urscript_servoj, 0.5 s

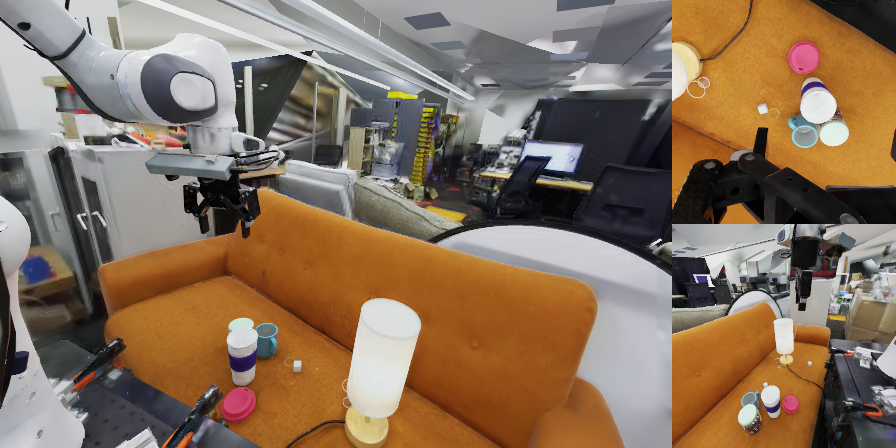R joints 2 -32 -7 -161 -5 133 -14, 355 -28 568, 4 -1 -100, -23 97 -2, 87. Camera -56 -428 799, 88 33 -34, 38 -92 7
servoj([0.0421, -0.5509, -0.1251, -2.8131, -0.0822, 2.3238, -0.2520])
rq_move(1)

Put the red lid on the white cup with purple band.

servoj([0.0804, 0.0655, -0.1247, -2.8485, 0.0425, 2.9776, -0.3491])
